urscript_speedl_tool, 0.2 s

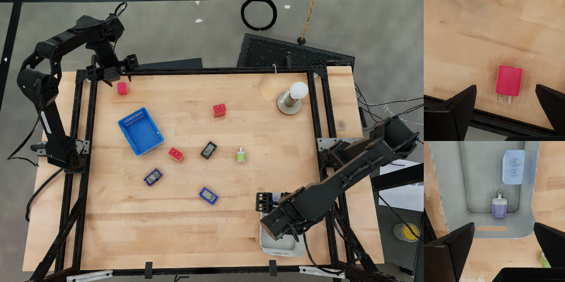R 222 871 31, 1 100 2, -100 1 9, 66. L -339 937 486, 8 96 -26, -95 0 -30, 65. Camera 996, 1 97 26, 100 -1 0

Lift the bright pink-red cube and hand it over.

speedl(in_tool([-0.007, 0.011, 0.000, 0.00, 0.00, 0.00]), a=5) # right
rq_move(44) # right
speedl(in_tool([-0.006, 0.003, 0.026, -0.07, 0.01, 0.14]), a=5) # left
rq_move(71) # left
